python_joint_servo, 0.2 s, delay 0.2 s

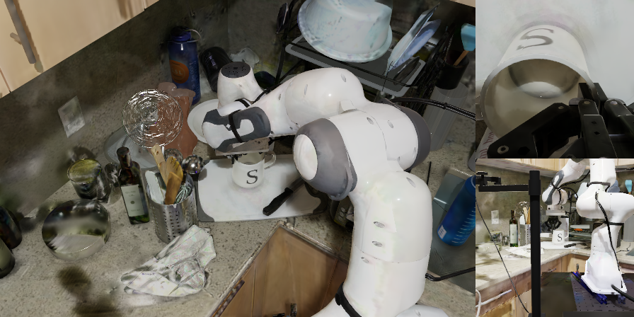R joints 4 25 19 -110 -14 139 25, 606 232 252, 9 1 -100, -9 100 0, 6. Camera -274 239 1206, 68 -1 -73, -2 -100 0
arm.servo_j([0.067, 0.443, 0.325, -1.920, -0.249, 2.420, 0.430])
arm.gripper.move(0.006)

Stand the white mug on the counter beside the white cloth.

arm.servo_j([0.060, 0.373, 0.340, -1.940, -0.211, 2.371, 0.411])
arm.gripper.move(0.000)
